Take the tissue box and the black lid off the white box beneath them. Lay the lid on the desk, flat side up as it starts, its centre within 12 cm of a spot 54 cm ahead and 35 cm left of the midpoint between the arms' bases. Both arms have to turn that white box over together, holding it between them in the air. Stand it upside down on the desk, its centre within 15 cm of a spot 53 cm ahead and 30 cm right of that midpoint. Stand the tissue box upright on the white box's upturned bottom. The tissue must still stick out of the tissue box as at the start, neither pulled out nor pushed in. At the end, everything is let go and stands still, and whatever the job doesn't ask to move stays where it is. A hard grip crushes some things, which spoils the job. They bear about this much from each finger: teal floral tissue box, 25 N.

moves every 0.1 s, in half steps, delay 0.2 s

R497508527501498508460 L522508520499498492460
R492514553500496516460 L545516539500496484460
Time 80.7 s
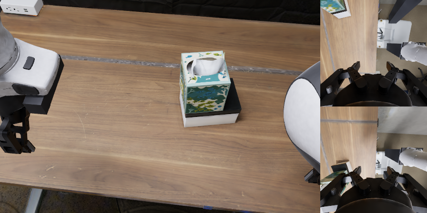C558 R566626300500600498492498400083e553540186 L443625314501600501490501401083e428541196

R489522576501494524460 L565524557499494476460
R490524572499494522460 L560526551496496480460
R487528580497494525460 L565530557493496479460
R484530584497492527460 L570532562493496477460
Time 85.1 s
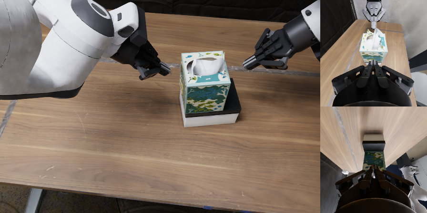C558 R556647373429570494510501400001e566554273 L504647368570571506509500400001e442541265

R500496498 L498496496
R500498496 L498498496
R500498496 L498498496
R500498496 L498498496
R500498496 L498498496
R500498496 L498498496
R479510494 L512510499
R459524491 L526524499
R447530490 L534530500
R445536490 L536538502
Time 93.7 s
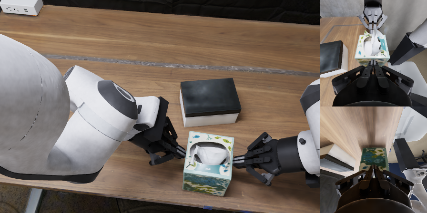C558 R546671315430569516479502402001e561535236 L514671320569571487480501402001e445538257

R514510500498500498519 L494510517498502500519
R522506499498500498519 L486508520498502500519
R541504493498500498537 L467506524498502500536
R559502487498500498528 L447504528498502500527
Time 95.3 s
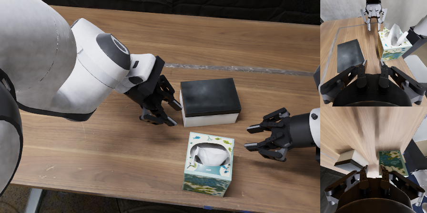C558 R558671335433570524469503405040e563539248 L511669353567571480466505406041e448549276

R548518563491518495500 L456528624493510511500
R550520563493518493500 L454530622493512511500
R551520560493518493500 L453530618493510511500
R545520545493516493500 L453530594493508511500
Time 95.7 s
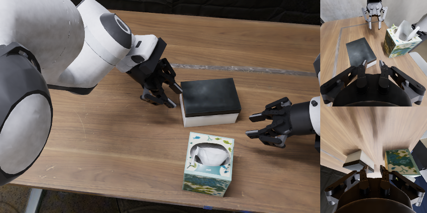C558 R560670343434571527465503406040e564541253 L511669365566572476462505408041e449555284

R543520537493514493500 L449530584493506511500
R542520531493514493500 L448530574493504513500
R542518529493514495500 L448526568493504513500
R541516527493512495500 L447524565493504513500
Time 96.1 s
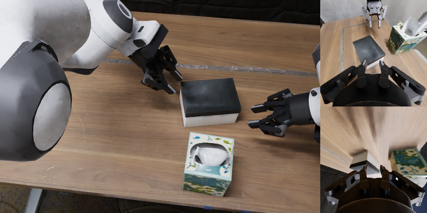C558 R562671349436571529461503408040e564543257 L512670375565572474458505410041e450562291

R541516523493512495500 L446524557493502513500
R539516520493512495500 L444526553493502513500
R538516516493512495500 L443526547493502513500
R538514514493510493500 L443526545493500513500
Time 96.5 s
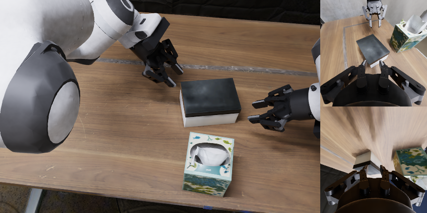C558 R563671353437571530459502409040e564544259 L512670380564572472456505411041e450567295

R538514514495510493500 L443524545493500513500
R538514512495510493500 L440524541493500513500
R535514508495510495500 L440524535493500513500
R535514504493510495500 L441524529493500513500
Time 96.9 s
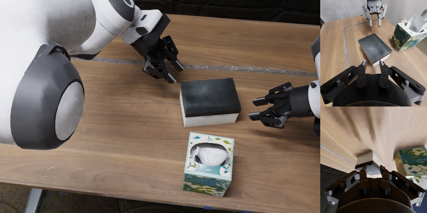C558 R564671355437572531458502409040e564544260 L512670384563572471454505411041e450570297

R534514502493510495500 L440524525493498513500
R534514500493508495500 L440524523493498513500
R534514500495508495500 L440522521493498513500
R530512499495506495500 L448518518495498511500
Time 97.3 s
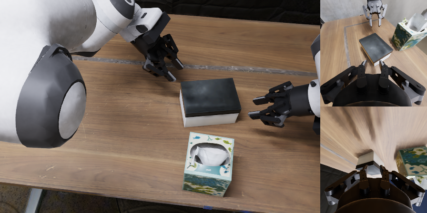C558 R564672355438572531457502410040e564545260 L511671385562572471454504411041e450572299

R522508497496504496500 L465512514497498506500
R514504496 L487506508
R506502497
L510498497
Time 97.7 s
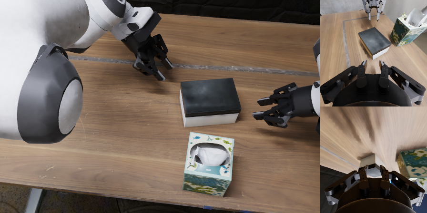C558 R568673355440574532454501411040e565545261 L504674387560574470455499411041e449574300

L509498495
L505498495
L502498498
hold
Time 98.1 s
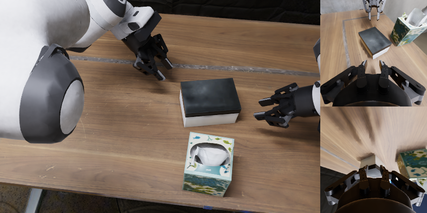C558 R568673355440574531454501411040e565545261 L505673387559574469455499411041e449575300

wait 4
R481520506 L515520490
R464542516 L532542480
R456552521 L541554475
R455556525 L547560472
R461542527 L544544477
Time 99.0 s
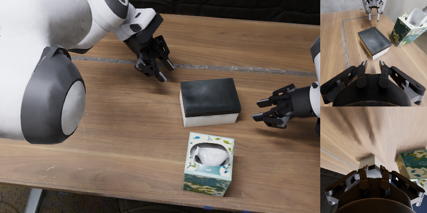C558 R565676356440574530455499411040e564546263 L507676386559575469454499411041e450575300

R469524526 L538528483
R475510525508500499500 L531512488
R479502525508500499500 L527504491504496496500
R486498520508500499485 L521502493504496496484
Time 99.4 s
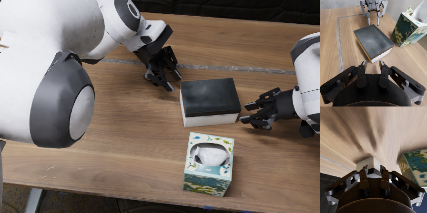C558 R560682358440575529455498411040e563549267 L512681382558575468453498412041e452576300

R492500515506500499485 L517502494502496496484
R495502511506500499487 L513500494502496496488
R497502508 L512500497502496496500
R497504508 L510500497502496496500
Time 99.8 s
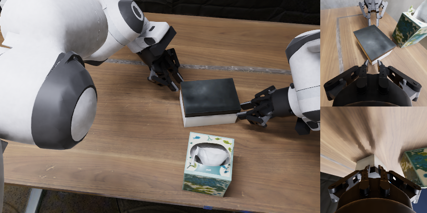C558 R559681359440575529455499410025e562549267 L514682382558575468453499412025e453576300

R497502508 L510500497502496496500
R497502506 L509500495
R496502504 L507498495
R494502503 L505498493
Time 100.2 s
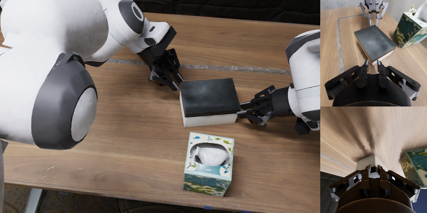C558 R559681360440574530455500411024e562549268 L514682382559575469455499411025e453576300

R494500503 L505496493
R494500501 L505496493
R494498501 L505494495
R494496501 L505494495
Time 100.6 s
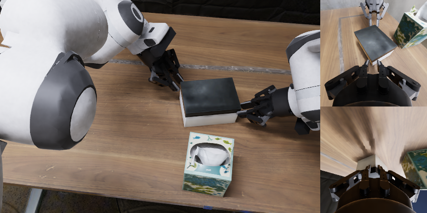C558 R559682360441574531455501411024e562550268 L514682382559575470455500410025e453575300

R494490501 L506486497
R494482501 L506480497
R496470500 L506470497
R496456498 L506460497
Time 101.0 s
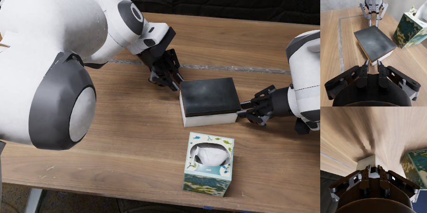C558 R559682360441574531455502411024e562549267 L514681382559575471455501411025e453574299

R494434499 L505442495
R494412497 L505428493
R493406493 L503426490
R491406489 L502428486492500501500
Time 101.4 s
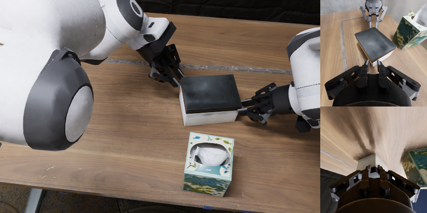C558 R560677362441574532455503411024e562548265 L515674384560575473455504411025e452571297

R488428483495500505500 L500452482490500501500
R485448478495500507500 L498474480490502503500
R483466476493500507500 L498492480490502503500
R483476474493500507500 L498502480488502503500
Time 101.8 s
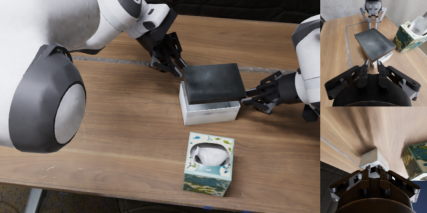C558 R560669363442575533455505411024e562545261 L515666384561575474456505410025e451568295

R483478476493500507500 L498502482490502503500
R483476478493500507500 L498500484490502503500
R486474482495498505500 L499500488492502503500
R486478487 L501498494494502503500
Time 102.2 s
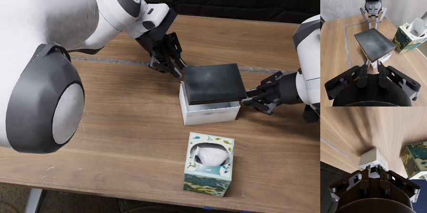C558 R560669362442575532454503411024e562544260 L515666383561574472456503410025e451567295

R489484493
R490496497 L504498502
R492504499 L506498503
R492508499 L506496503
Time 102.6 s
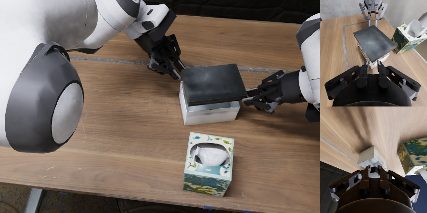C558 R559665360441574532454501411024e562543257 L514667381560574470455500410025e451567295

R494508501 L506496503
R494508501 L506496503
R494508501 L506496503
R494508501 L506496503
R494508501 L506496503
R494508501 L506496503
R494508501 L506496503
R468506504498496498500 L482496500500498504500
R444506504498494496500 L459494497503496506500
R418506507495490493500 L431492494503492508500
R404506509497488488500 L414490492505490509500
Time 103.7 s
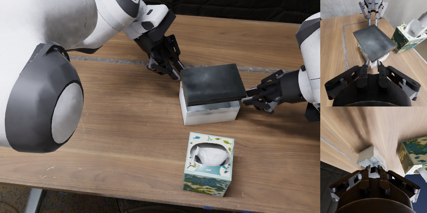C558 R557665360440574531455501411024e561543257 L512667381559575470456500410025e450566295

R400508510496488486500 L408488490507490509500
R401510512496488486500 L408490489509490509500
R403512511496490484500 L412492486511490509500
R407514513498490484500 L414494486511490509500
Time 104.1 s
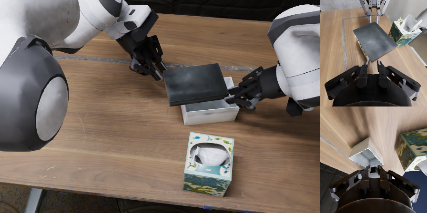C558 R541664360442578524462499408024e557542256 L495667380556579474461497408025e446561291

R433514516501494488500 L444496488509494507500
R434516518501494488500 L442498489509494507500
R430518520499492488500 L438500489509494507500
R418520524498490486500 L426504488511494509500
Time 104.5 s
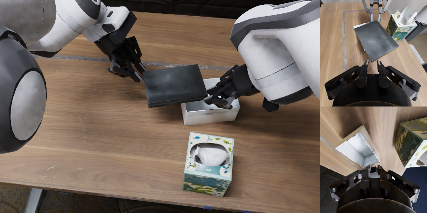C558 R531664360444580520465500406024e554542256 L484666379554581478466497406025e443557288

R435518526501494490500 L443502493509496507500
R429524530501494490500 L437502491509494507500
R427532533501492488500 L433504492509494507500
R417538534500490486500 L422508491509494509500
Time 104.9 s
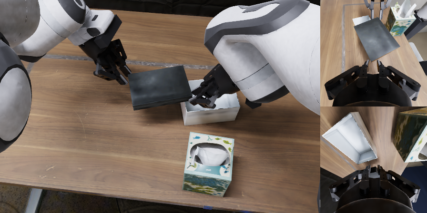C558 R519664359447583516470499405024e550542257 L472668377551584482471497404025e440554286

R434538536501494488500 L441506495509496507500
R430542536503494488500 L437508493509496507500
R426546539503494488500 L435512493509494509500
R416550540503492488500 L425518493509494509500
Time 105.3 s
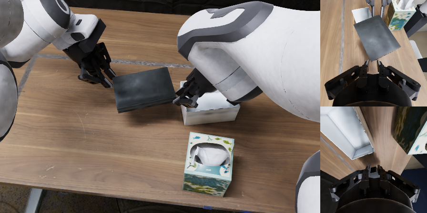C558 R510666359450586513474499403024e547544258 L463670376549586484474497403025e438553284

R434544540503494490500 L441512495509496507500
R430550540503494490500 L439516493509496507500
R428556541503492488500 L435520493507494509500
R418562544503492488500 L427528492507494511500
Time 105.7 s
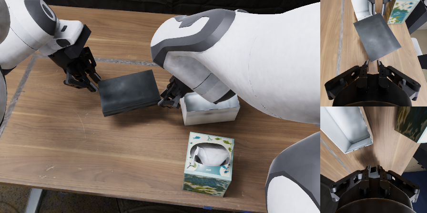C558 R500669360453588509478499402024e543546261 L452673375546588488479497402025e436552283

R434554542503494490500 L443520497507496509500
R430560542505494489500 L439526497507496509500
R429564545505494489500 L437532497507496509500
R419570546505492489500 L429540496507494511500
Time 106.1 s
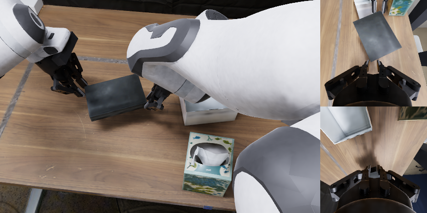C558 R490673360458590506483498401024e538550265 L442677373542590491484497401025e435552283

R435562544505494491500 L445534498507498509500
R429566545505494491500 L441540499505498509500
R427568547505494491500 L440546501505496509500
R425570547507494491500 L438550501505496511500
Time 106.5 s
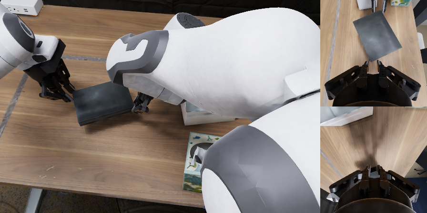C558 R480680361462593503488498401024e533555269 L431682371538592494489498401025e433552284

R437562546507496493500 L450544504505498509500
R443560545507496493500 L456540503503498508500
R451554546507496493500 L464536506503500506500
R455550545507496495500 L469534508505500505500
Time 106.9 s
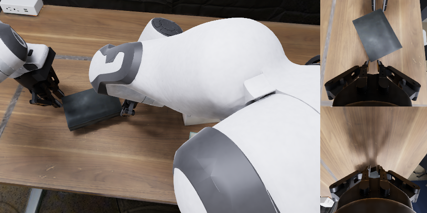C558 R472686362466594501491498400024e528560273 L423688370534594496493498400025e431554286

R463544543508498497500 L477528509505502505500
R469542542506498497500 L483528508504502504500
R472542539506500497500 L489526507
R474540539506500497500 L491526507502502504500
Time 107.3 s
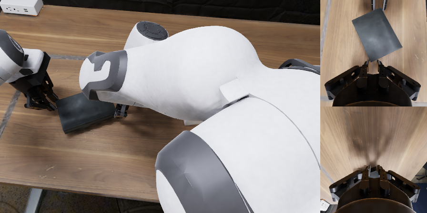C558 R468689363468595501493498400024e525563274 L419690370532595497494499400025e431555287

R478538537 L495524507
R482536536 L499522508
R486534536 L501520508
R488532536506500501500 L503520510
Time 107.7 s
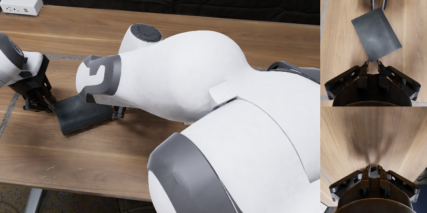C558 R467691363469595500494498400024e523565275 L417693369531595497495498400025e431556288

R490532535506500501500 L501520510
R494532533506500501500 L499522512
R494530533506500501500 L499520512504504500500
R494528533506500501500 L500516514506504499500
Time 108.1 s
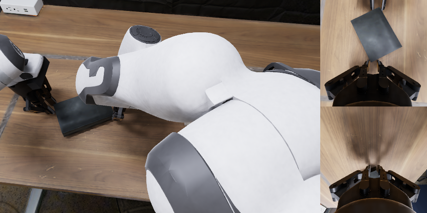C558 R467693363469595500494498400024e523566276 L417694369530595496495497400025e431556288

R492526535506500501500 L500514516506504499500
R492524535506500501500 L500512516506504499500
R494524533506500501500 L500512516506504499500
R494524533506500501500 L502512516506504499500
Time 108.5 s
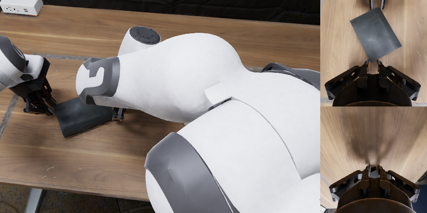C558 R466693363469595500494498400024e523567276 L417694369530595496495497400025e431557289

R496522531506500501500 L502510514
R497518525506500501500 L503508512
R496510517 L505504509
R497506508 L505500509
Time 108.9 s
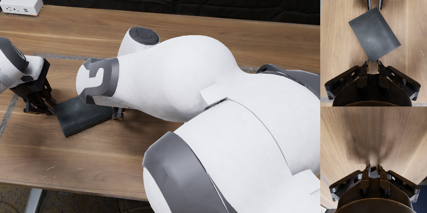C558 R466695367470595502494500400024e522569278 L417696369530595497493500400025e431557289

R498506504 L505500507
R498504504 L505500507
R498504502 L505500505
R498504500 L504500504
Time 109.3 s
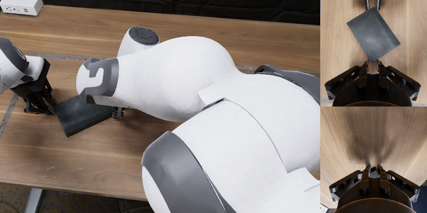C558 R466695367470595502493500400024e522570278 L417696370530595498493500400025e431558290

R498504500 L504500502
R498504500 L504500502
R498504498 L504500502
R498504498 L504500502
R498504498 L504500502
R498504498 L504500502
R498504498 L504500502
R498504498 L504500502
R498504498 L504500502
R500506498500498502516 L500500502500498498515
R504506498500498502516 L498502502500498498515
R512506499500498502513 L488502503500498498512
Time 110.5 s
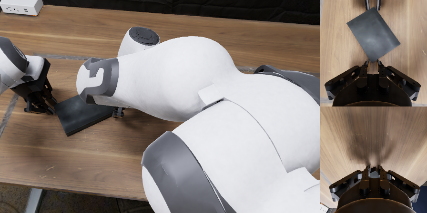C558 R466696368469595503493501400031e522570278 L417696370530595498493500400033e430558290

R522504495 L474500503
R544488495 L452484504
R564474493 L432470504
R585456490501502506500 L457458509498502496500
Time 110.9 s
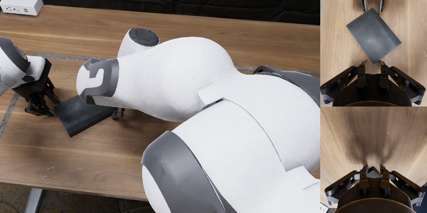C558 R466696368469595503494501400040e523570279 L418696370532595498493500400040e430558290

R603440484501506510500 L487450508495506493500
R614430473502508516500 L519446508495510491500
R595442467501506512500 L518454502495508495500
R596444461501506512500 L529462503495508495500
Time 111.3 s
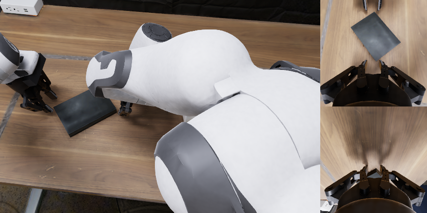C558 R475690371464593505491502400040e528566278 L420691373538593497491500400040e429558290

R598446456501508512500 L536468500495508493500
R604446456504508514500 L549470502493508491500
R590456459503506512500 L530474501495504495500
R596458459503506512500 L533476504495504493500
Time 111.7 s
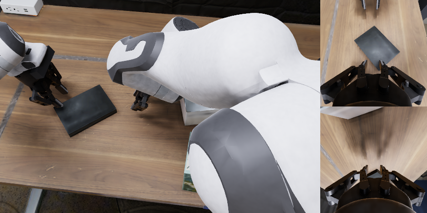C558 R484684370459591508487503401040e535560276 L428688374543590493485500401040e429557289

R600458456503508512500 L537478508493502493500
R608456455502508514500 L550478510493504489500
R592464457501506510500 L531482510493502495500
R593466455501506512500 L534488512493502493500
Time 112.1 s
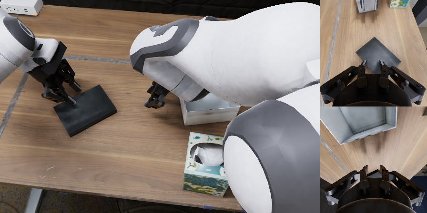C558 R497679370453587513482504402040e542554272 L441685375549586490480500402040e430558290

R593466451502506514500 L538492514493502493500
R601466448500506518500 L548494517491502491500
R585470450500504514500 L530498515493502495500
R589472451500504516500 L532500518491502495500
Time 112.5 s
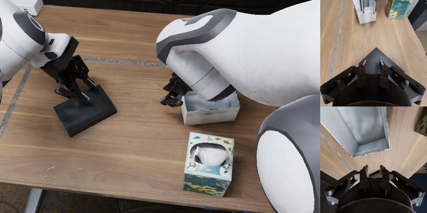C558 R508675369448584517477505403040e548551269 L452682377555582486476500403040e432559291

R591474451500504516500 L537498520491502493500
R599476448502504518500 L549496521491504491500
R581480452502504514500 L530500519493502495500
R585482452502504516500 L533500520491502495500
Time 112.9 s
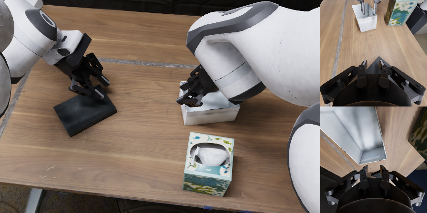C558 R520673368443580520474505404040e553549267 L462681378560578483472500404040e433561293

R587484452502506518500 L537500522491502495500
R597486451502506520500 L549498523491504493500
R579486453502504516500 L531502521492502497500
R583488454502506516500 L535502522491502495500
